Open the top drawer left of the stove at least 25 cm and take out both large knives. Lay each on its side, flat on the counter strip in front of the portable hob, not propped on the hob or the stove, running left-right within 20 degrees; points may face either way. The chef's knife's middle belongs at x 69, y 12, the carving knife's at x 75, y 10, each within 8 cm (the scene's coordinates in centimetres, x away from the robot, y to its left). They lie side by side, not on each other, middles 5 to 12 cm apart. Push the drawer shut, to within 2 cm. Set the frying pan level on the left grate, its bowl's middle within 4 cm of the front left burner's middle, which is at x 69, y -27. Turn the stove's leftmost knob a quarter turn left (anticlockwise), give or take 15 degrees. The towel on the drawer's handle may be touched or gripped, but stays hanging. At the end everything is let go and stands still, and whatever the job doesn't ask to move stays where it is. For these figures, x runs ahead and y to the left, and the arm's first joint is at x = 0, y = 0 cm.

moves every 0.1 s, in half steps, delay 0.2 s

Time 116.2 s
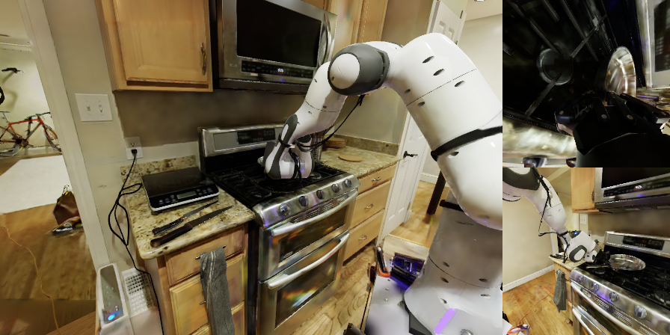C519 R531591504484567572523431569017e566482384

R475478430
R474476428499500498490
R469476424499498498490
R479476437
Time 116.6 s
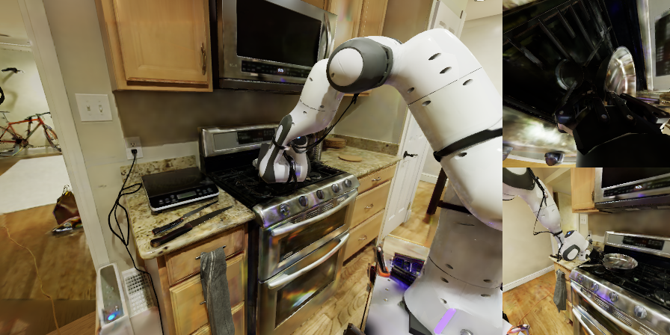C519 R524592495482568572523432570017e562480378

R476476436
R476476434501498498490
R470476427
R480476441e483480438
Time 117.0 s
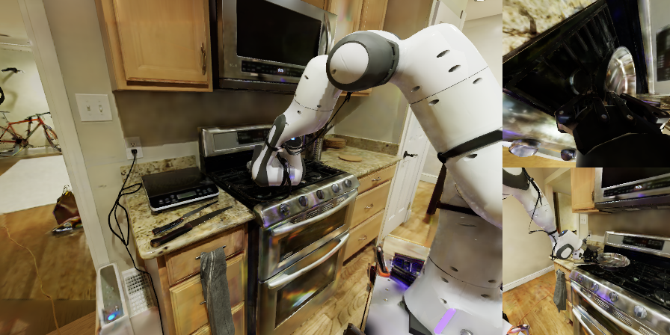C519 R516592486481568571521432571017e558480372

R475478438501498498490
R475480438
R477482440500500500490
R482486449
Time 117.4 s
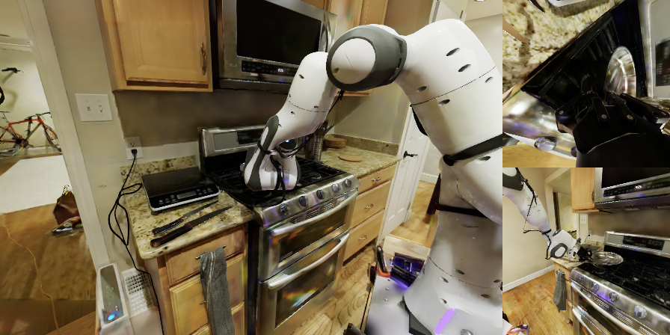C519 R508591477480567571519432570017e553479365

R489500461
R499508475
R508514485
R510516491
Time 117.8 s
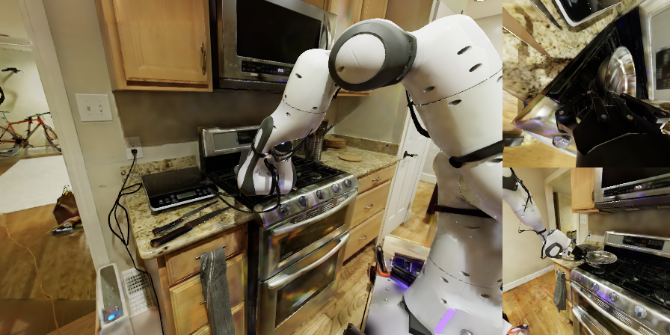C519 R502592468478568570518432571017e551480359

R511510495
R510508497
R506504500e489508489
R507504502e489510491
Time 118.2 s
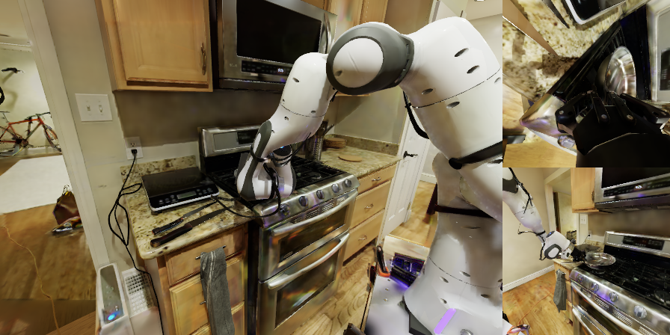C519 R502596467479569569517433572017e549481359

R505504505
R508506508
R509502510
R510500508
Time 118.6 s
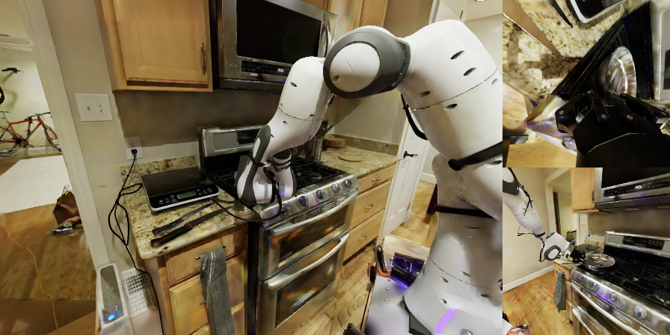C519 R502598466479569569518433572017e548482359

R510500508
R510500508
R510500508
R510500508
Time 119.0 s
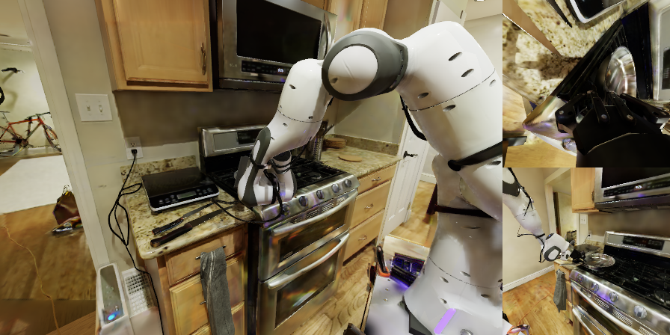C519 R502598466479568570518432571017e547483359

R510500508
R509500504
R506500500
R503498497
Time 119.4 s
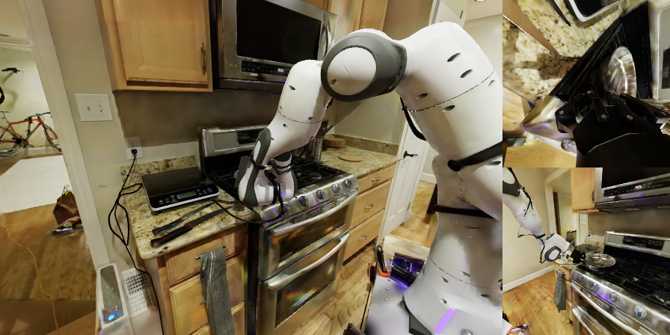C519 R502598467479568571519432571017e547483359

R501498496
R501498496
R501498496
hold
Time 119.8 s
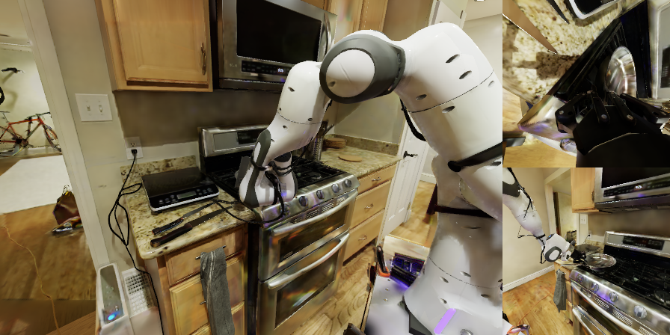C519 R503598467480567571519431570017e547484359

hold
R501496498500498500518
R501494498500498500518
R505476480500498500527
R513472457494500500518
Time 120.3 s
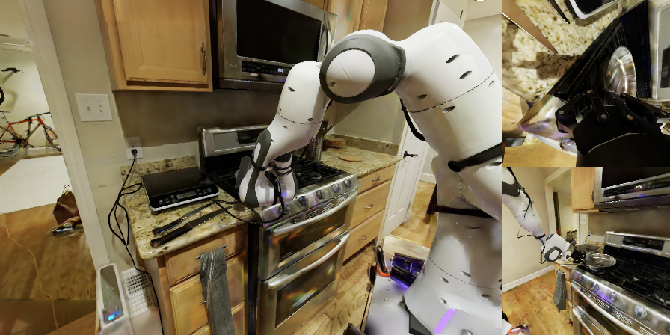C519 R503597468480566572519430569021e547483358

R521464434491500498524
R527458416487502497515
R530450407487502497540
R531446402485500498531
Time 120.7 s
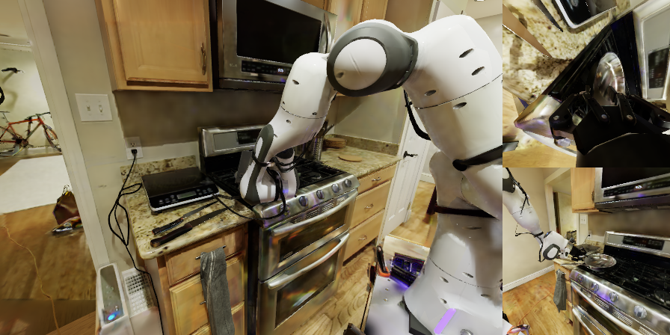C519 R503589466478563575519427566049e549480354

R523472419483498498524
R515500440481498499514e533466456
R512522461481498499505e518482476
R510530476482500497500
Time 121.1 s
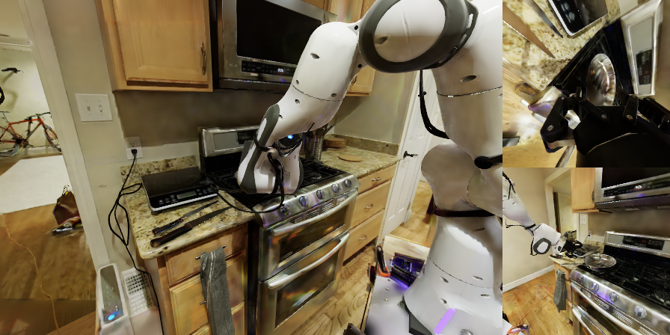C519 R506577456479562576519427565085e554472343

R503534482485500498500
R498532484485500500500
R494526487490500501500
R495516491492500500500
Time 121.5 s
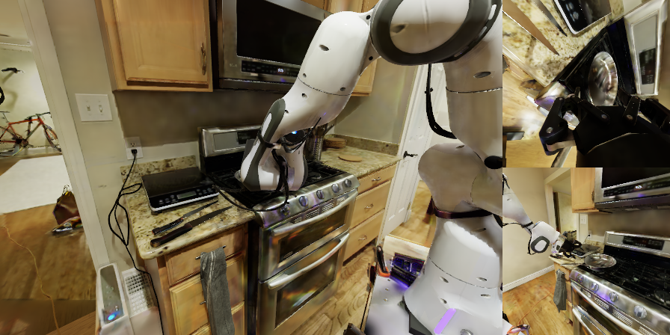C519 R508578454479565573518429568085e556470341

R495510495
R496504499
R497498503
R497496503
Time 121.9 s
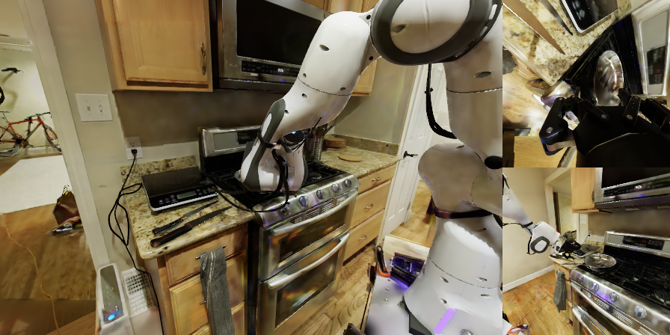C519 R507581452479568570518432571085e556470341

R497496503
R497496503
R497496505
R499498502
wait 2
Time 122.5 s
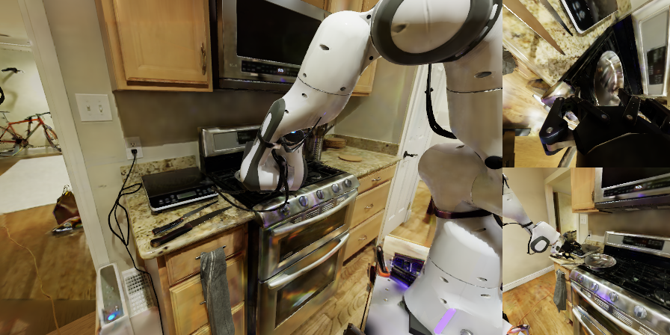C519 R507580453479568570518432571085e556470341

hold
hold
hold
hold
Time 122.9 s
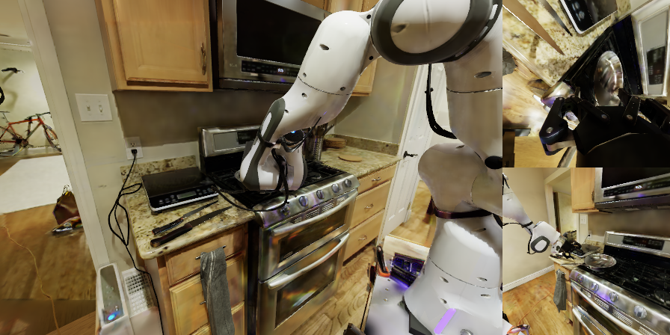C519 R507580453479568570518432571085e556470341

hold
hold
hold
hold
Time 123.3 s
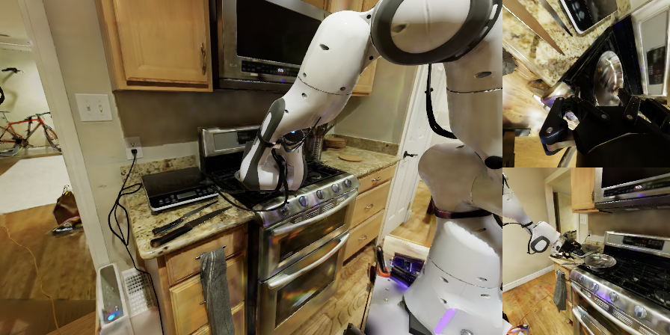C519 R507580453479568570518432571085e556470341

hold
hold
hold
hold
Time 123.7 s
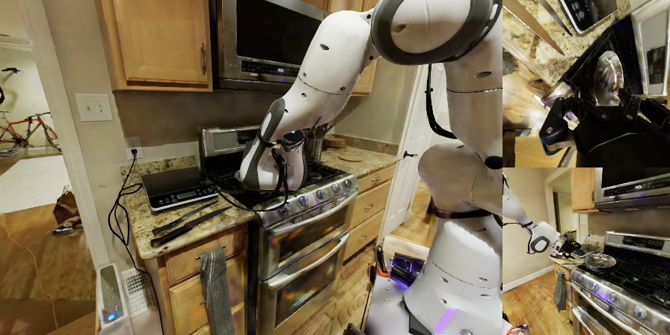C519 R507580453479568570519432571085e556470340

done
